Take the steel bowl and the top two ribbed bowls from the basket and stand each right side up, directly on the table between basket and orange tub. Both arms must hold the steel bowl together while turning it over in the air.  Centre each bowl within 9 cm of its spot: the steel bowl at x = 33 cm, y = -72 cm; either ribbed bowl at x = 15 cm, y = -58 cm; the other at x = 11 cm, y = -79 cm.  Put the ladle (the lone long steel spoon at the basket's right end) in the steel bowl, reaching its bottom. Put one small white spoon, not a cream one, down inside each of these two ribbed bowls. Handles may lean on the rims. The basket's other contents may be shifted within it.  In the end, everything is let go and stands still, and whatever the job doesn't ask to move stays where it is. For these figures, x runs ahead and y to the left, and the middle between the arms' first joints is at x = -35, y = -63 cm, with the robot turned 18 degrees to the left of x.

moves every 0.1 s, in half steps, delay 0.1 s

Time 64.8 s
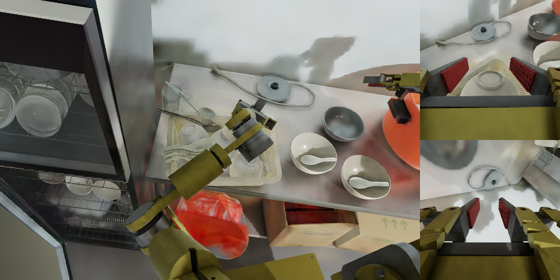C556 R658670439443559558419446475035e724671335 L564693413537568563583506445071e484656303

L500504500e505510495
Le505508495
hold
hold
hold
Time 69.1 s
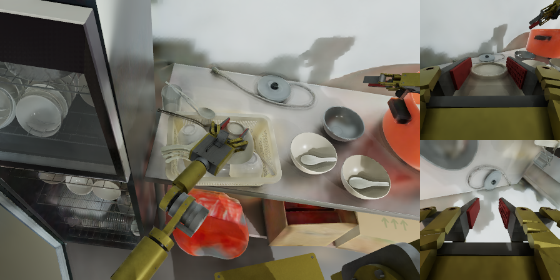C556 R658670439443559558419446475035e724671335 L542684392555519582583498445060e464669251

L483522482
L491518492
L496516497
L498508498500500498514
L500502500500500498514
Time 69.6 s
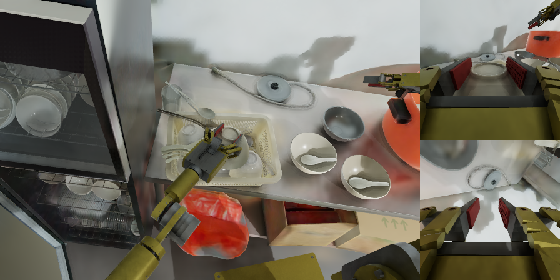C556 R658670439443559558419446475035e724671335 L539688390555518582583499444060e461666248

L500500500500500500514
L500498500500500500508
hold
hold
hold
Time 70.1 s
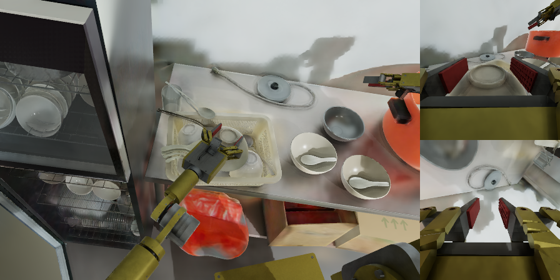C556 R658670439443559558419446475035e724671335 L539688389555518582583499444073e461666248

L502484502
L503470505
L527480538480492500500
L547496571461484502500
L573488572455476501500
L588494561449472502500
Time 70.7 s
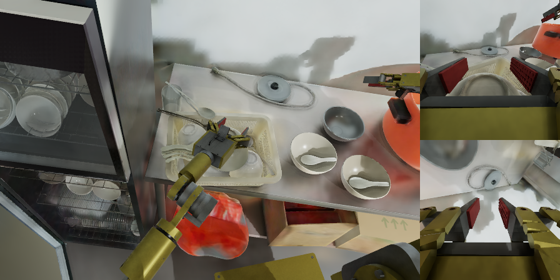C556 R658670439443559558419446475035e724671335 L545689398547538580588489454073e473672260

L594492517449470502500e643506652
L588498477452466505500e639486628
L571514431454464507460
L557526399453464509460
L547534391455460511460
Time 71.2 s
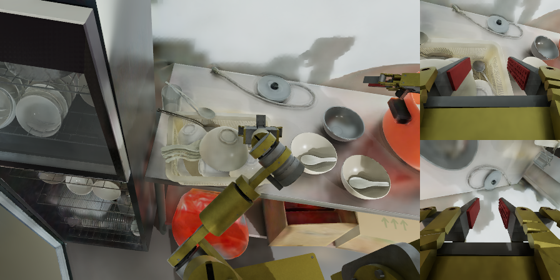C556 R658670439443559558419446475035e724671335 L565694388517578560598481498044e512674291

L540534392457458512473
L536534426467468510492
L528536461478476508500
L512540492489488504500e505488513
L504542511e473498511
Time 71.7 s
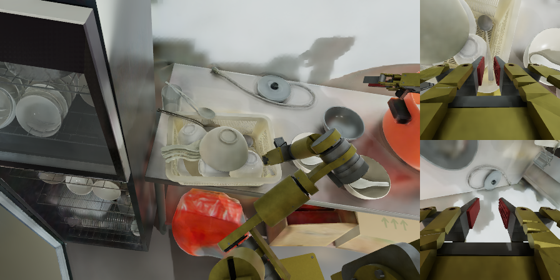C556 R658670439443559558419446475035e724671335 L572703372497592539596492527016e534670296

L493532515
L496520509
L497510504
hold
hold
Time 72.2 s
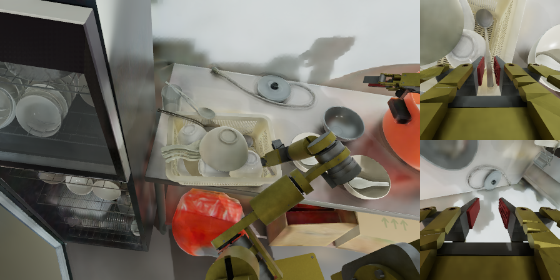C556 R658670439443559558419446475035e724671335 L572709374496592539596493527016e531670297

hold
L500504500498496500500
L500508500498494500500
L499510504
L499512506e483494511
L499512504e481494512
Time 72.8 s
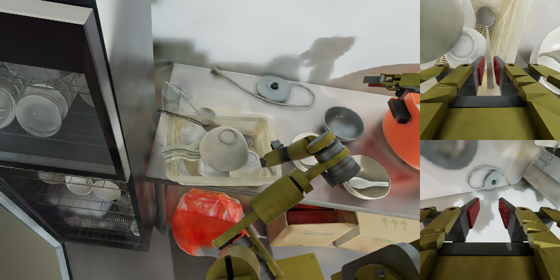C556 R658670439443559558419446475035e724671335 L572711375495592538595492530016e531670297

L497510505
L500506502
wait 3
L498502502
L498504502498502502500
L500504502
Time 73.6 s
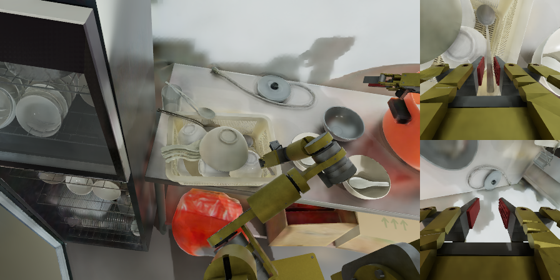C556 R658670439443559558419446475035e724671335 L572713376495593537595493530016e528669298

L500502502
L500504502
L500504502
L500504502e489498506
L500504502e489498506
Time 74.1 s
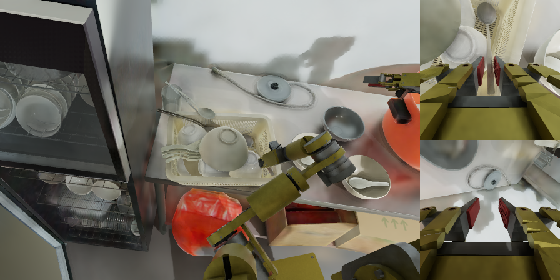C556 R658670439443559558419446475035e724671335 L572714376495593537595493530016e528669299

L498504502
L500500500
L500500500
hold
L500498498
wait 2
L500500502500500500484
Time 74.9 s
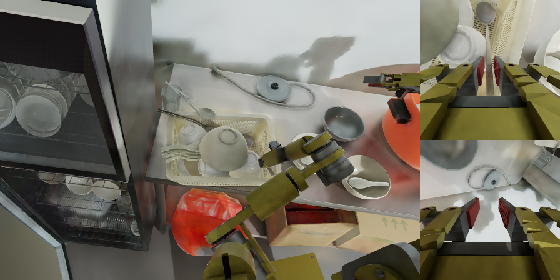C556 R658670439443559558419446475035e724671335 L572714376495593537595493529016e527669300

L500502502500500500484
L500502500500500500491
L500502500500500500491
L500494500500500500491
L500484500
L502472500
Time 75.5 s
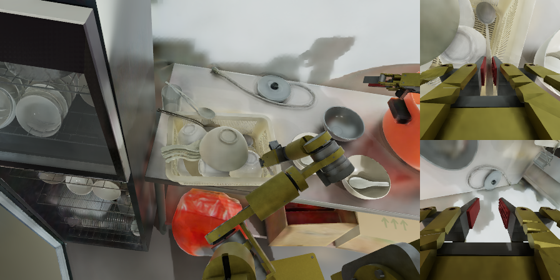C556 R658670439443559558419446475035e724671335 L571714376495593537595494529010e527668300

L502464500
L502454500
L502448498
L502438498
L502432498e501464535
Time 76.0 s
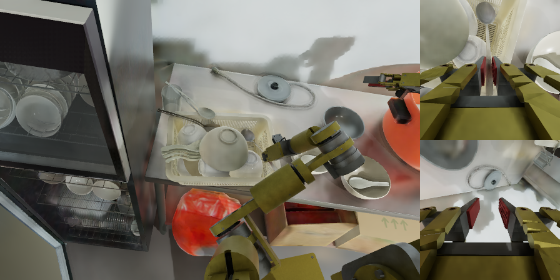C556 R658670439443559558419446475035e724671335 L571703376494593536595494530010e530664304

L504426501e500458541
L502422502
L504434501
L504450501
L502474500e490478518
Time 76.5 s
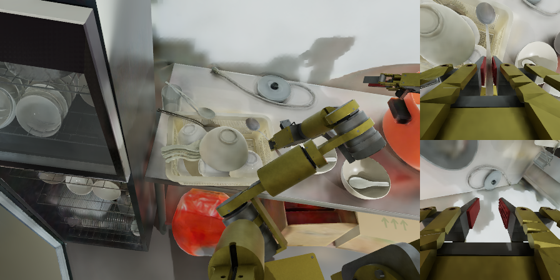C556 R658670439443559558419446475035e724671335 L571685375494593537595494529010e532656312

L502492500e485488513
L497500504
L500500502
hold
hold
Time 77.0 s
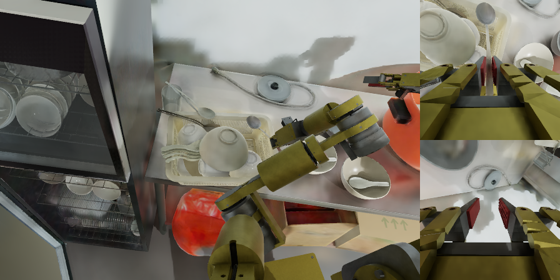C556 R658670439443559558419446475035e725671335 L571683375494593536595494529010e531653314

hold
R490502488501492494500 L503496496498506500491
R478502477504484491500 L506492493496512499491
R455504450508464481500 L513482484492528500491
R437508428511448474500 L521476476487540502491e474464527
R431508419514442470500e505474534 L525472477488548500491e465456534
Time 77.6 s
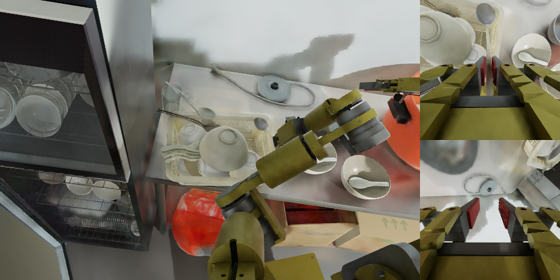C556 R651671431439563548421456457035e726668338 L574681372500595532599495514010e530651315

R430508414514438470500e492468539 L524470480488556500491
R430500412513436474500 L529478488490556498491
R434498411515436477500 L534486495493556494491
R439492410516436481500 L535494501493556493491e457464520
R441488408516434483500 L535500507494556491491e453460521
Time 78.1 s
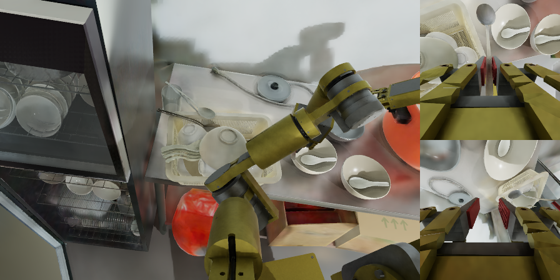C556 R633672407435573519454482413035e726659348 L583675368517597519592491462010e524642321

R445482407515432487500 L531502510496556491491
R448478406514432491500e457464532 L535502509496554489491
R451480410513436495500e450468526 L537502508496554489491
R450482414513440495500 L535500507494556489491e496446520
R457504442509462496500 L533500507496550491491e502440521
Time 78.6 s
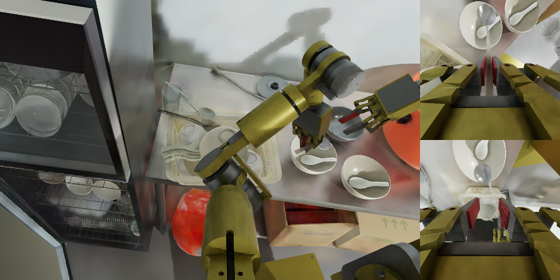C556 R619668382440580490513498401035e718650356 L593676369532595501557481420010e519633325

R462520466502480498500 L527500510497542493491
R475524483500492498500 L519500506497530495491
R485518493 L512498502496516497491
R493510496 L506498501498508498491
R498504498 Le493490503
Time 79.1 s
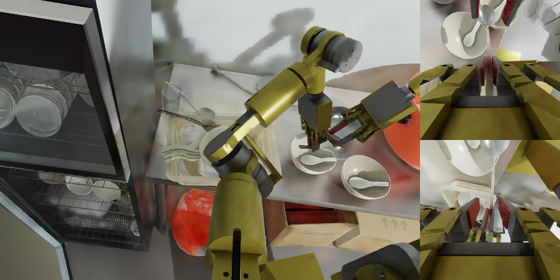C556 R612672375444581484527500404035e712648358 L598676371535593488530476408010e522623328

Le491492502
hold
hold
hold
R495506497
R491510494
